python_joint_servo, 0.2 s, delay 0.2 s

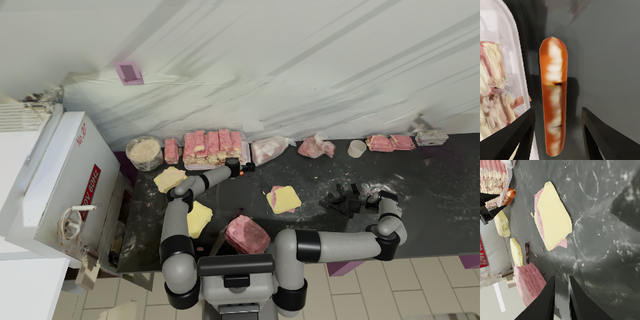R joints -47 84 -63 -68 98 58 -59, 326 -430 107, 41 72 -56, -28 -49 -83, 12. L joints -69 5 -79 -63 8 46 -43, 560 -1 52, 29 2 -96, -96 4 -29, 41. Camera -142 -11 1180, 57 -2 -82, -7 -100 -1
right.servo_j([-0.822, 1.460, -1.103, -1.195, 1.711, 1.012, -1.034])
right.gripper.move(0.012)
left.servo_j([-1.197, 0.091, -1.387, -1.098, 0.131, 0.809, -0.748])
left.gripper.move(0.041)

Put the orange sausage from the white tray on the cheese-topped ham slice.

left.servo_j([-1.207, 0.007, -1.323, -0.840, 0.050, 0.613, -1.037])
left.gripper.move(0.042)
